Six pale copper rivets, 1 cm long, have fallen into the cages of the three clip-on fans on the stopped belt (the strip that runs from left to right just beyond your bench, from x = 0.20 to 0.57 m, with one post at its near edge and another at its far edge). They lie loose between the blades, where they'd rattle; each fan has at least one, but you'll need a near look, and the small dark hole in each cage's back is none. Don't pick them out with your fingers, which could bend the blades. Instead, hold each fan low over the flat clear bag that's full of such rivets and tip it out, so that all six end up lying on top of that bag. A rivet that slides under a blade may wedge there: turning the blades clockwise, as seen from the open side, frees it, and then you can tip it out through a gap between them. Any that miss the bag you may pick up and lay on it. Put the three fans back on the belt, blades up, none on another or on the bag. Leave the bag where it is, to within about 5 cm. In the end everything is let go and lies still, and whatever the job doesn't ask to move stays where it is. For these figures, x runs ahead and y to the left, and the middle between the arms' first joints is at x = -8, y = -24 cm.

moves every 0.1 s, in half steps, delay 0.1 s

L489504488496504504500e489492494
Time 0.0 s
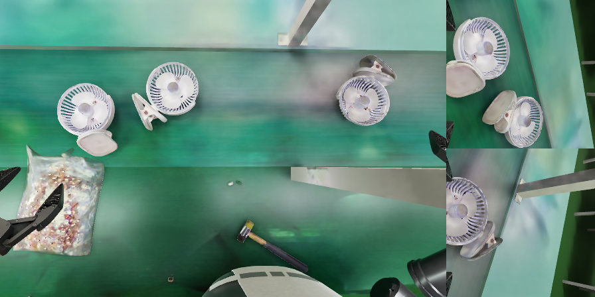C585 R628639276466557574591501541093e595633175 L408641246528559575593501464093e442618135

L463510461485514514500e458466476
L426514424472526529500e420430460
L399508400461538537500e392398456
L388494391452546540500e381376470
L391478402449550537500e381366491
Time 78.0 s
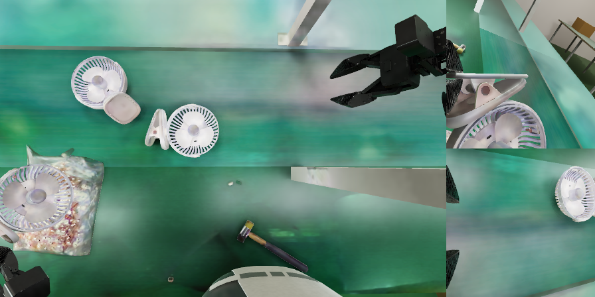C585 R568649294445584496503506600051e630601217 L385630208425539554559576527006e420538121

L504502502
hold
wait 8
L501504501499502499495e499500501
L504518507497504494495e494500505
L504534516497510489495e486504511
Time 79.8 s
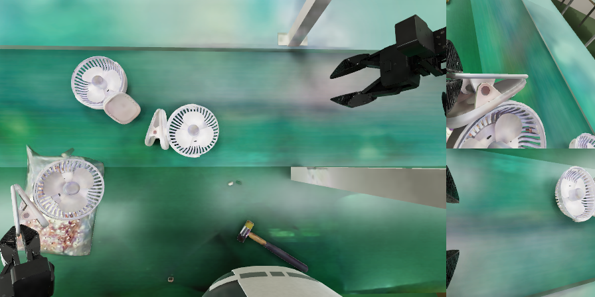C585 R568649294445584496503506600051e630601217 L392649216450558564580560508006e412541128

L537576536490532469495e462518536
L541570535491534467495e461518540
L547566532491536467495e462520544
L549558528491538467495e463522546
L550548524492538469495e466522546
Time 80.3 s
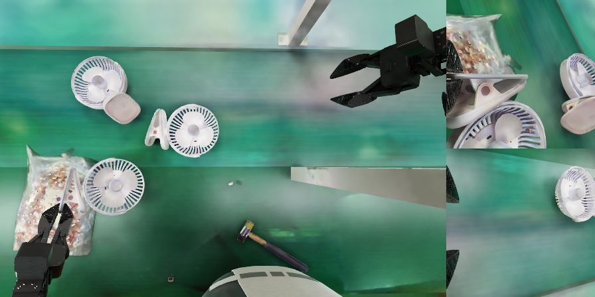C585 R568649294445584496503506600051e630601217 L407667225494573568592531475005e403545137

L549538520492536471495e469524546
L548532513491536473495e472522546
L545522510492536474495e475522543
L539516507494534479495e478520540
L534510504493530481495e482518536
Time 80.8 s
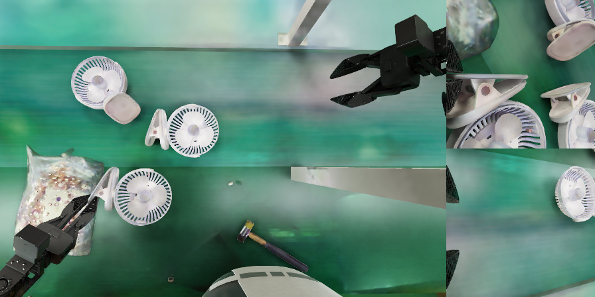C585 R568649294445584496503506600051e630601217 L421674228534574558583505444006e396551148

L528504501495526483495e486516532
L518502499496520487495e489514527
L511502497497514491495e492510518
L506500500499508496495e495506510
Le498502504
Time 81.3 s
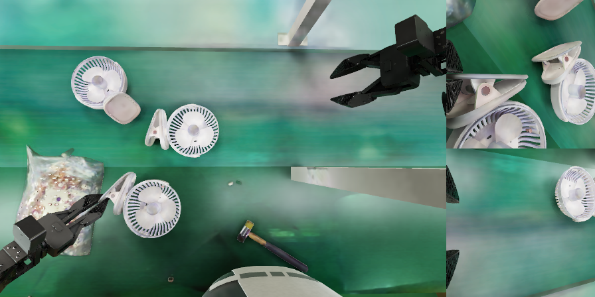C585 R568649294445584496503506600051e630601217 L427675227551571548572495431005e393554154

L497500503
hold
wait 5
L499512501
L499524501
L499530499
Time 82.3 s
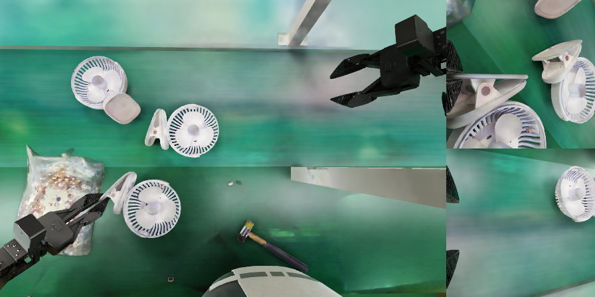C585 R568649294445584496503506600051e630601217 L426677227551571548572495431005e393555156

L499530499
L500532500
L500526500
L499520499
L497516500
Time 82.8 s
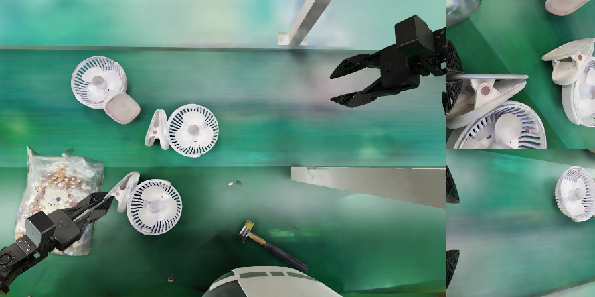C585 R568649294445584496503506600051e630601217 L426683227551571548572495431005e391560161

L500512500
L500508500
L500506500500500500523
L500506500500500500523
L500504500500500500520
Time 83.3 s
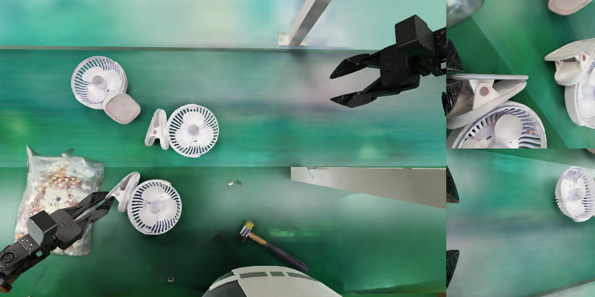C585 R568649294445584496503506600051e630601217 L427685228552571548572495430020e391561163

L496504498499500501509
L496502498
hold
hold
hold
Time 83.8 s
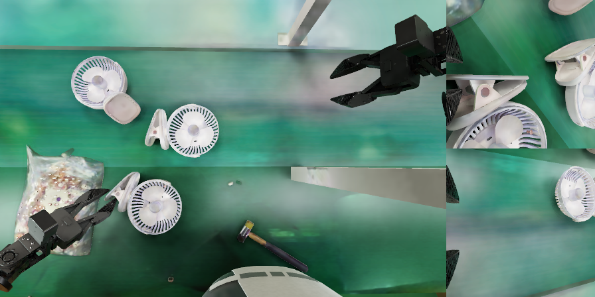C585 R568649294445584496503506600051e630601217 L426685228552571548572495431028e391559161

L490468490500500500506
L484436483500500500506
L493428484499490501509
L516434488497484503507
L531436487497482503526
L530436485497482503524
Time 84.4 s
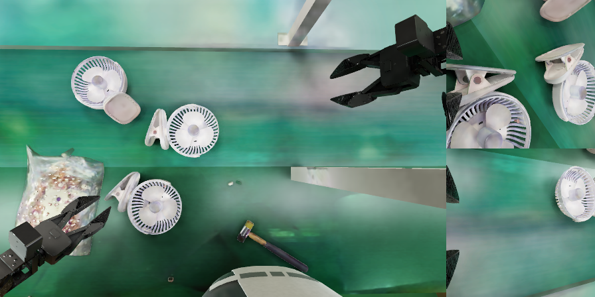C585 R568649294445584496503506600051e630601217 L428670223546573550578494437042e396549149

L519462491499490501518
L506486497500498500507
hold
hold
hold
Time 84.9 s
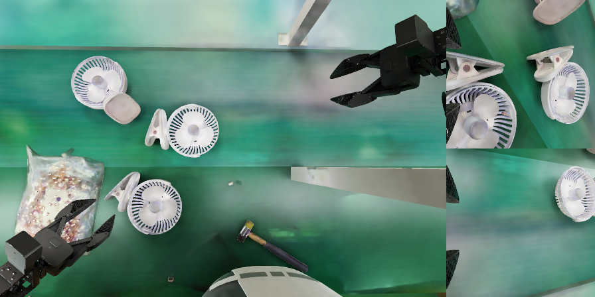C585 R568649294445584496503506600051e630601217 L430665222544573552580494440059e399544144

L499502501500496500500e500502500
L504504507501490499500e500506497
L514506515501484499500e500512494
L523508522501478499500e500518492
L530510523501472499500e499524490
L536512521500466497500e499528490
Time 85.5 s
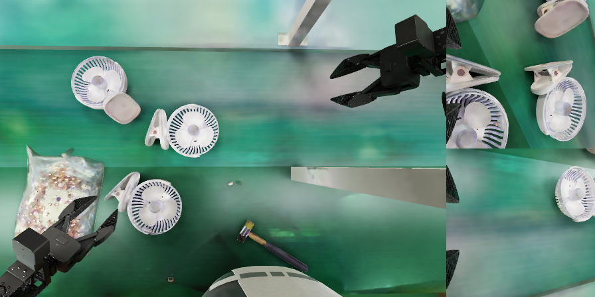C585 R568649294445584496503506600051e630601217 L432667226534573559589495455059e399547143

L543512514497464497500e499532490
L548512507494466497500e500534489
L554508499492468497500e500536492
L557506490489468497500e500536492
L560502482487472498500e500538494
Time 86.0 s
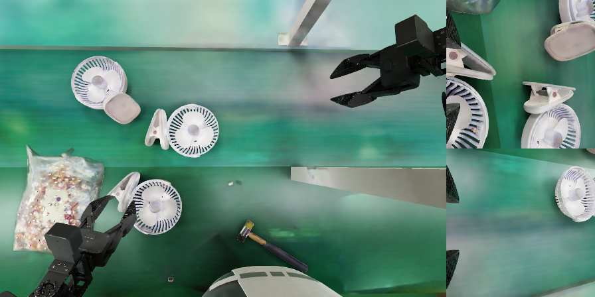C585 R568649294445584496503506600051e630601217 L441670226513577562599494487059e400554140

L562496475486476500500e502536496
L559492472486482500500e502534496
L557488470486486500500e501530499
L547486472487488501500e500526500
L543484476490494501500e500522500
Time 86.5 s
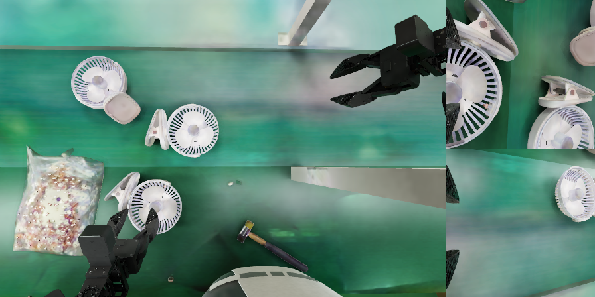C585 R568649294445584496503506600051e630601217 L452669219501585553600495505059e400562139

L532486481492496500500e500516500
L520490489e499508501
L509496497e499504501
hold
hold
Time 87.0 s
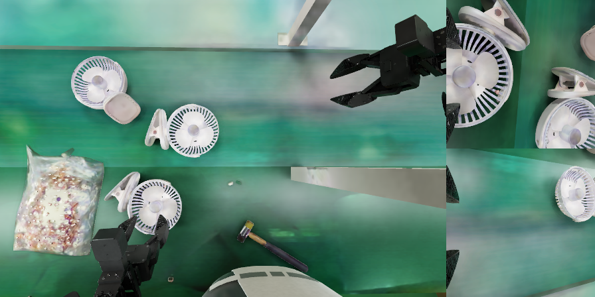C585 R568649294445584496503506600051e630601217 L456667216501587550600495507059e400565139

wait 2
L503510503501500501491
L503522506501500501491
L503528506500500500492
L501526507
L500522506
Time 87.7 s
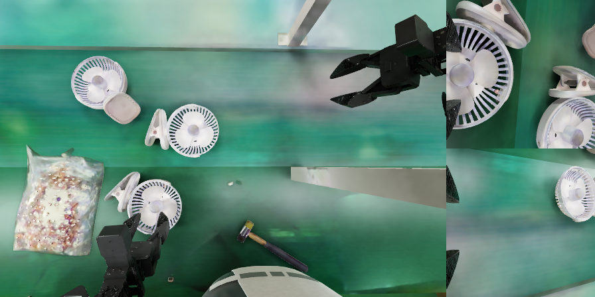C585 R568649294445584496503506600051e630601217 L457672217500586550600496507051e399569142

L500520503e491516522
L500520503e491514522
L501520501
L500516503
L498514504
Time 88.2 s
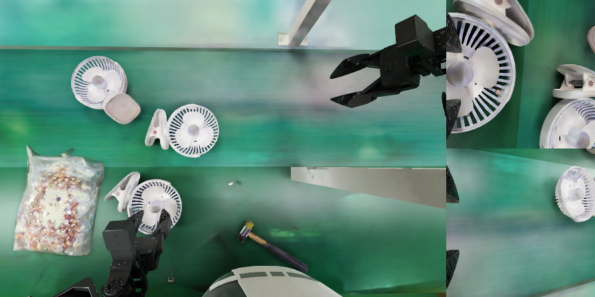C585 R568649294445584496503506600051e630601217 L458676218500586550600496507051e398573145

L498512504
L500512503
L501510501
L499510501
L497506500
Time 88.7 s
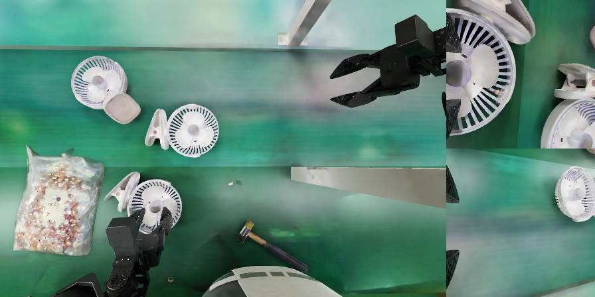C585 R568649294445584496503506600051e630601217 L458678219500586551600496507051e398575146

L499506499
L500508500
L500510500
L500510500e495504510
L500508500e495504510
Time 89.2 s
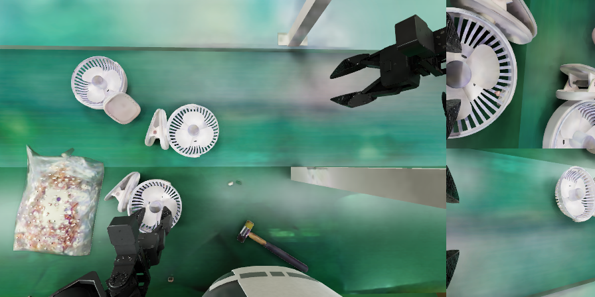C585 R568649294445584496503506600051e630601217 L458680219500586551600496507051e398577146

L499508499
L499508499
L499508499
L500508500
L500508500
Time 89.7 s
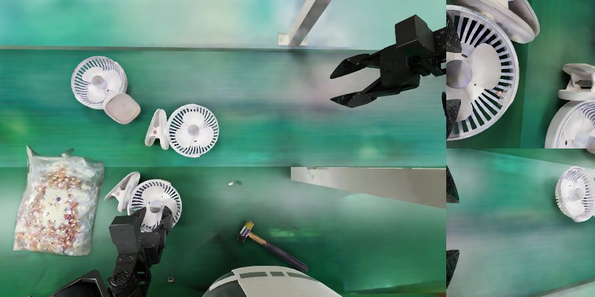C585 R568649294445584496503506600051e630601217 L458682219500586551600496507051e398578147

L499506499
L499504499500500500470
L499504499500500500470
L499502499500500500476
L499502499500500500487
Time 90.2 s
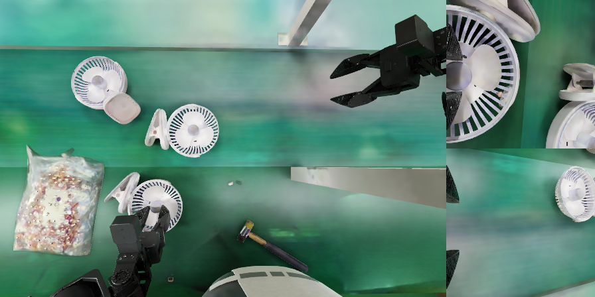C585 R568649294445584496503506600051e630601217 L458682219500586551600496506034e398578147

L499502499500500500487
L499502499500500500487
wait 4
L500502500500504500490
L500504500500508500490
L500504500500522500490
L497504500501536499490
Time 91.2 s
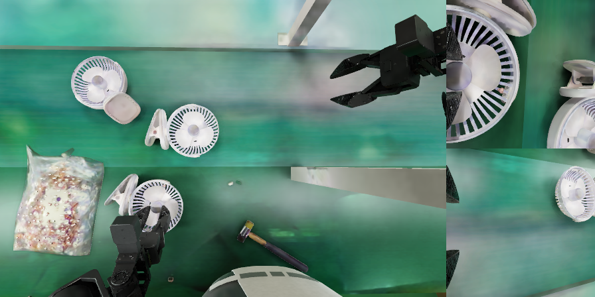C585 R568649294445584496503506600051e630601217 L458682219504586551600495500034e397577149

L500500500500500500490
L500500500500500500490
L513500496500506497490
hold
hold
